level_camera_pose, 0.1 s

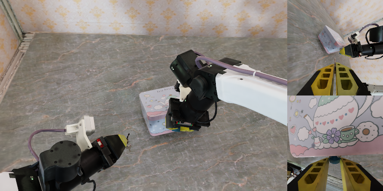R 81 608 370, -27 96 9, 96 27 1, 23. L -65 577 312, 67 29 69, 52 -84 -15, 1. Camera 697, -1 78 62, 100 2 0
R520652343473596509596527501023 L484644328567529569552416485001

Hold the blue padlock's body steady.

R520651339470595495595530498000 L487639327559518578544411488000
